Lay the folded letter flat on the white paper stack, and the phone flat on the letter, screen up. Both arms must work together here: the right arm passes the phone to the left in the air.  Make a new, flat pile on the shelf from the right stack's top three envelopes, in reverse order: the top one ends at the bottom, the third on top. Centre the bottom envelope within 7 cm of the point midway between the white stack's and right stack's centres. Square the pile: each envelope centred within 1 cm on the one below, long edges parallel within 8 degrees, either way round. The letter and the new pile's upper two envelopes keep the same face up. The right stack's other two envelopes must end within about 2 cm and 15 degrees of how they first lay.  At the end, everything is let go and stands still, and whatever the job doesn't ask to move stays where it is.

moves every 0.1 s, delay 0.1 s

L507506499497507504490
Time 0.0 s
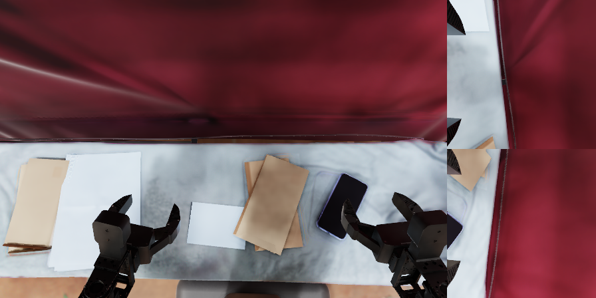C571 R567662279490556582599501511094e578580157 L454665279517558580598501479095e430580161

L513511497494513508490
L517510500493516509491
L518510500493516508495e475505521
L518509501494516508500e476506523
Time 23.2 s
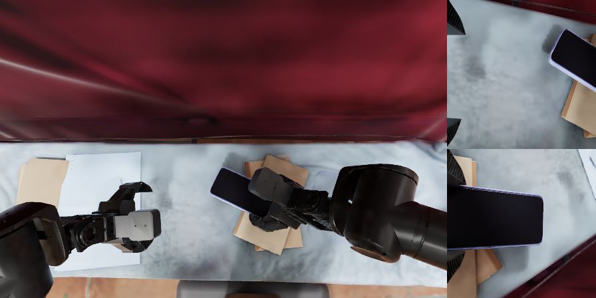C571 R511686278455587521542500591077e601589232 L451679272533591524505523403095e387566210

R486498503500489500490 L525497512495503493500
R487498504500489500490 L521498512495502494500
R488500501500487500490 L524499509492503494500
R487498503501489501490 L525497511494503494500
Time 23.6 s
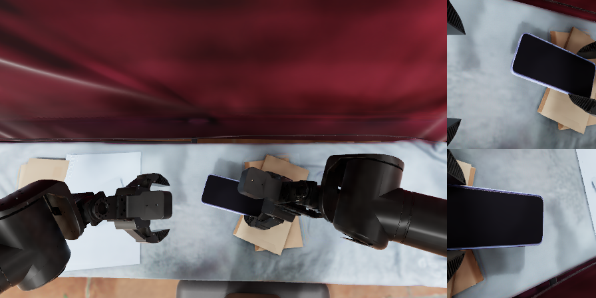C571 R505685279452587512525500597077e598588239 L462678275543590512502512401095e390572214

R493499502500494500490 L513499508497501497500
R495500500500495500490 L510500505497501497500
R494499500500494500490 L512500504496501497500
R493499500500494501490 L512499506497501497500
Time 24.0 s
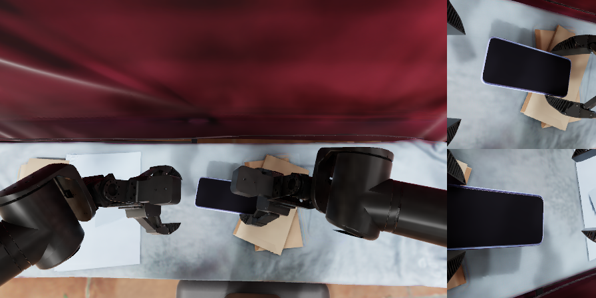C571 R502685279451587507515500599077e595587243 L468678277548588506500506400095e394576217

R494499501500495501490 L511499505497501497500
R497500500500496500490 L508500503497501498500
R496499500500496500490 L508500503
R495499500500496501490 L508500503498501498500
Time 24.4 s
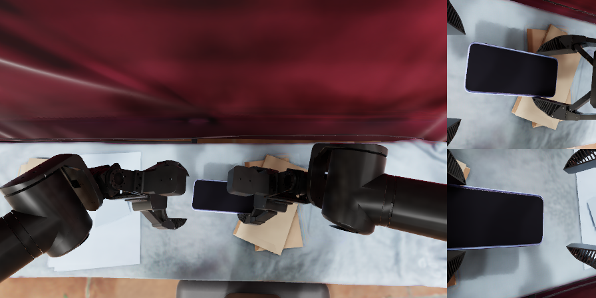C571 R500685280451587504508500600077e594586246 L472677279551586502499503400095e397579219

R496499501500496501490 L507500502498501498500
R497500500500497500490 L506500503498501498500
R498500500 L505500501
L502500501
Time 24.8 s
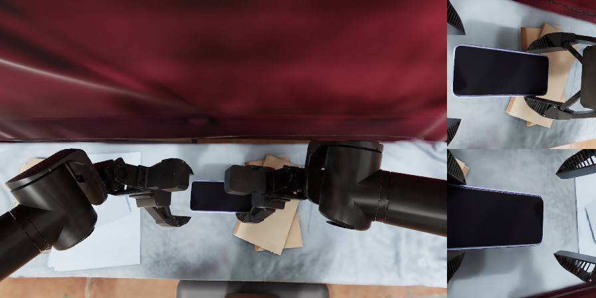C571 R498685280450587502504499600077e593585247 L474677280553585499497500400095e398580220

hold
hold
hold
hold
hold
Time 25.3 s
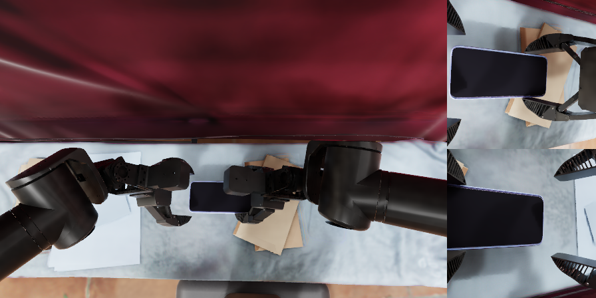C571 R498685280450587502503500600077e592585247 L474677280553585498497500400095e399581221

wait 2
L507505501
L513509502
L514510501
L506506501
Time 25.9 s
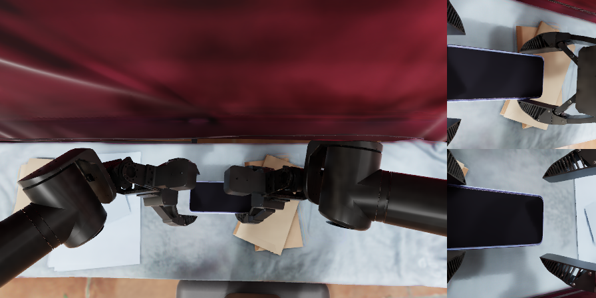C571 R498685280450587502503500600077e593585247 L478679280553584498497500400095e401583222

L503506501
L503507502
L505507501
L504506501
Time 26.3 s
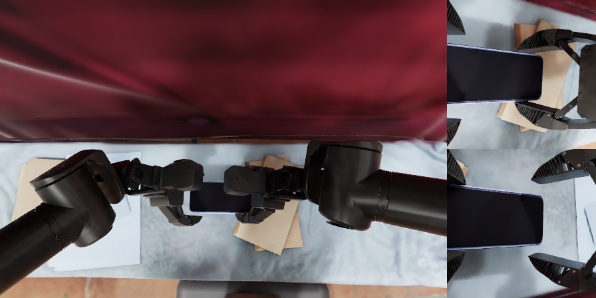C571 R498685280450587502503500600077e593585247 L480682280553585498497499400095e403585222

L504505501
L504505501
L503506501
L501504501500499501463
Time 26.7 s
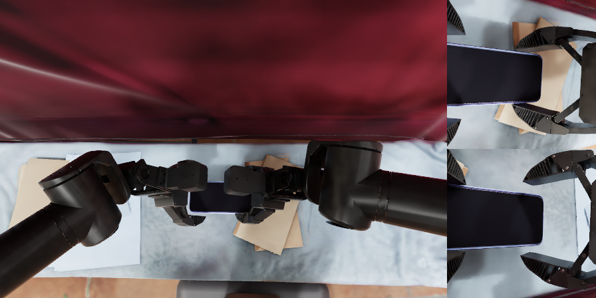C571 R498685280450587502503500600077e593585247 L482684280553585498497499400095e405586223

L500501501500499501463
L501499501501500500468
L501499500501500499482
L501499500501500500482
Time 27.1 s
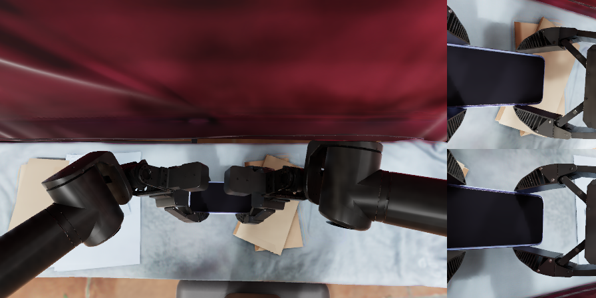C571 R498685280450587502503500600077e593585247 L482685281553585498498499400077e406587223

L501499500500501500482
hold
hold
hold
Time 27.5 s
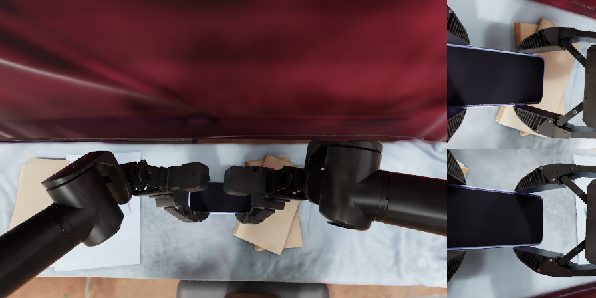C571 R498685280450587502503500600077e593585247 L482685281553585498498500400077e406587223

hold
R500499500500500500518
R500499500500500500518
R500499500500500500515
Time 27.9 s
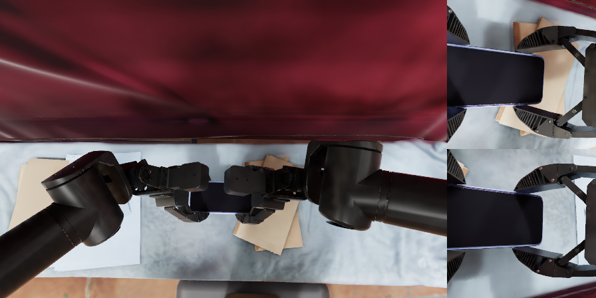C571 R498685280450587502503500600083e593585247 L482685281553585498497500400077e406587223

R501499500500500500508
R514492500499500500460 L491500501500498500490
R527486499499501500460 L482501500500496500490
R531485501500502499460 L477502499500496501490
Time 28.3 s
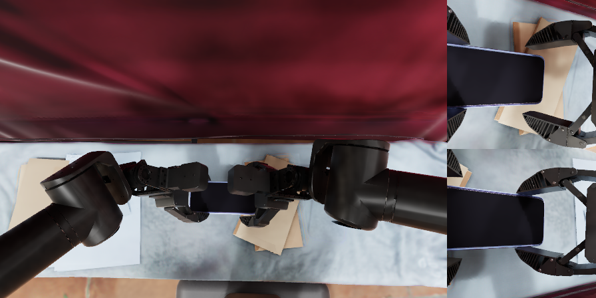C571 R502683279450587501503501600082e595584247 L481685281553585499498500400077e405586222

R517491499497509499460 L474502497500496500490
R505497500495516500473 L472501497500495500490
R501500498494518500483 L466503497500494501490
R503501497493518499493 L467502497500494501490
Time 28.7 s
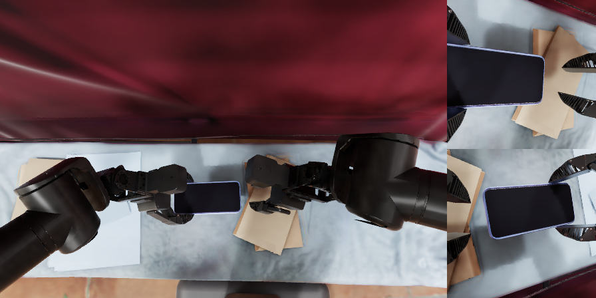C571 R509680280452588505519505598035e602583243 L471685280553585502505500400077e400583219

R502501499493518500500 L466502496500494501490
R503502499494518500500 L467503497500494500490
R504503499494519499500 L467503497500495500490
R504503498493519499500e490515478 L466503497500495501490
